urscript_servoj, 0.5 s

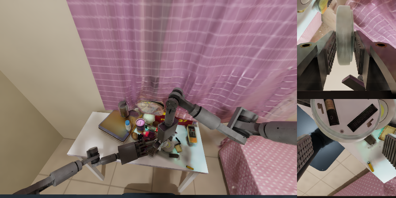R joints -49 95 56 -93 34 112 25, 382 -92 171, -1 0 -100, 62 -78 0, 79. L joints 70 105 -65 -47 -139 45 11, 400 -24 131, 33 -94 0, 55 19 81, 21. Torso joints 206. Base. Camera 58 0 825, 73 0 -68, 0 -100 0
servoj([-0.8623, 1.6644, 0.9716, -1.6185, 0.5936, 1.9483, 0.4444]) # right
rq_move(5) # right
servoj([1.2189, 1.8337, -1.1376, -0.8145, -2.4209, 0.7821, 0.1942]) # left
rq_move(190) # left
set_torso([0.206])
set_base([0.000, 0.000, 0.0000])

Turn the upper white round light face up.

servoj([-0.8459, 1.6535, 0.9529, -1.6123, 0.6157, 1.9353, 0.4513]) # right
rq_move(0) # right
servoj([1.1865, 1.7607, -0.9446, -0.8043, -2.6999, 0.7457, -0.7583]) # left
rq_move(255) # left
set_base([0.000, 0.000, 0.0004])
